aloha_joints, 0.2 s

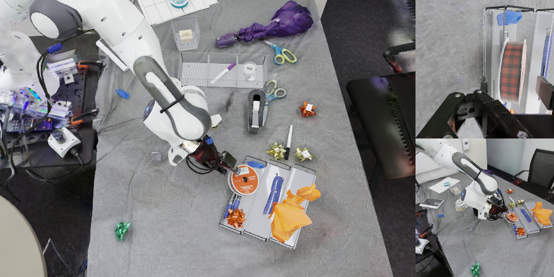R joints -19 50 -10 -90 147 171 -52, 659 -379 68, 67 -30 -67, 60 -30 74, 62. Camera 561 -820 1161, 3 46 -89, 100 -6 0
[-0.324, 0.877, -0.174, -1.568, 2.570, 2.978, -0.915, 0.70]

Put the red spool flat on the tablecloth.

[-0.316, 0.953, -0.186, -1.469, 2.566, 3.005, -0.898, 0.71]
